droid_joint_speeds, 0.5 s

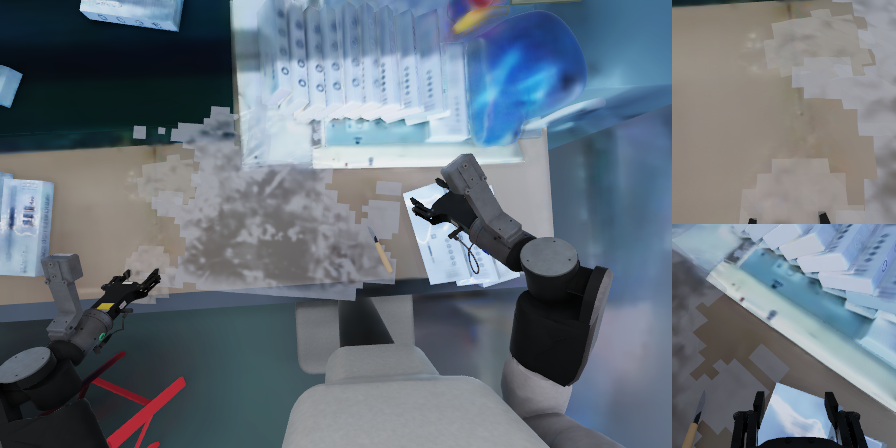R joints -17 10 -4 -135 -47 68 68, 342 -130 114, 50 33 -80, 55 -83 0, 57. L joints 53 28 -46 -108 -14 41 -43, 198 519 19, 47 -2 -88, -5 -100 0, 58. Camera 277 63 701, 2 0 -100, -5 -100 0

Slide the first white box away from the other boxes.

[0.00, 0.00, 0.00, 0.00, 0.00, 0.00, 0.00, 0.20, -0.01, 0.00, 0.01, 0.00, 0.00, -0.02, 0.00, 0.18]
